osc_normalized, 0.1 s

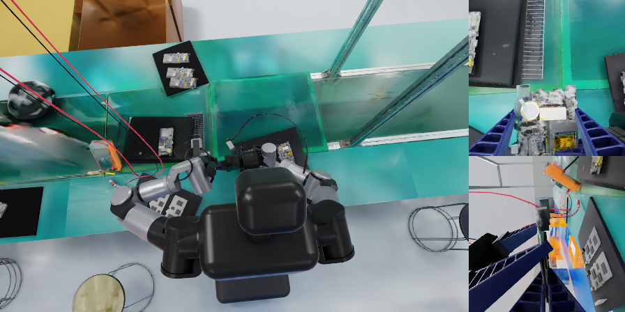R 309 160 173, 0 100 0, 0 0 -100, 6. L 352 179 179, 53 2 -85, 3 -100 0, 71. Camera 0 55 1288, 30 -2 -95, -9 -100 -1

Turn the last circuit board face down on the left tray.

[-0.001, 0.000, -0.005, 0.000, 0.000, 0.000, 1.00, 0.003, -0.003, 0.003, -0.001, -0.003, -0.004, -0.99]
